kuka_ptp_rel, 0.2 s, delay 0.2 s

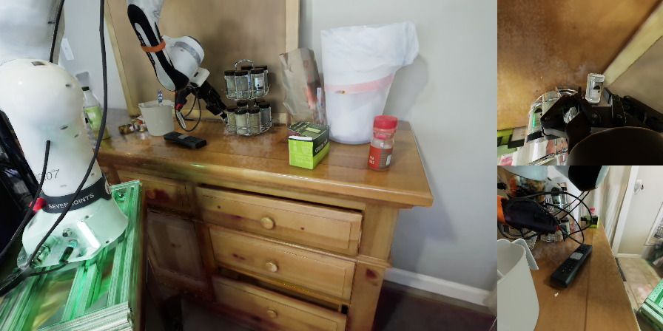R joints 33 18 14 -127 -84 156 143, 440 442 64, 59 13 -80, 25 91 33, 54. Camera 227 -579 348, 25 85 -46, 94 -32 -8

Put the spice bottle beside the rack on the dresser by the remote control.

PTP_REL {A1 -0.13, A2 -0.02, A3 0.18, A4 -0.06, A5 -0.29, A6 -0.08, A7 0.44}
GRIP(53.9)
